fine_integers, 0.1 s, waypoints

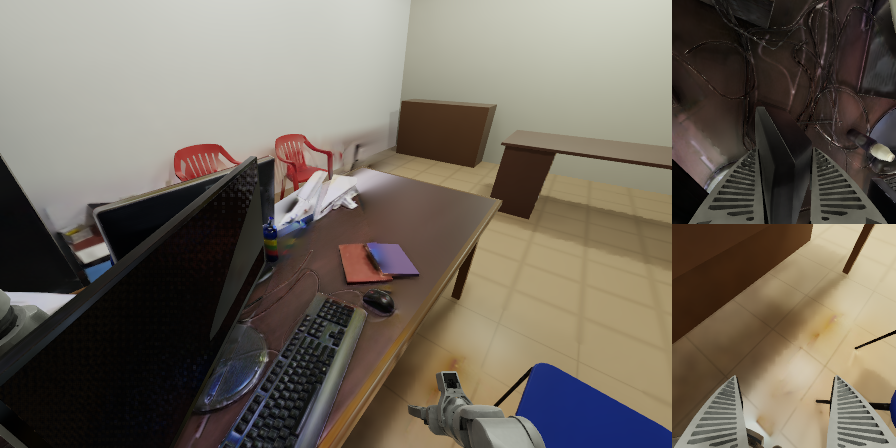R 448 -245 -173, 52 -3 -85, -1 -100 3, 119. L 337 491 150, 25 8 -96, 54 81 21, 66. Base. Camera 46 27 670, 86 0 -50, 0 -100 0
44758,-24487,-17330,29972,41,8421,11870,33714,49114,15004,8684,27793,2236,6560,0,0,0

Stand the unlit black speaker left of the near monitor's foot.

44764,-24487,-17330,29971,42,8422,11870,33778,49121,14890,8760,27682,2167,5826,0,0,-6
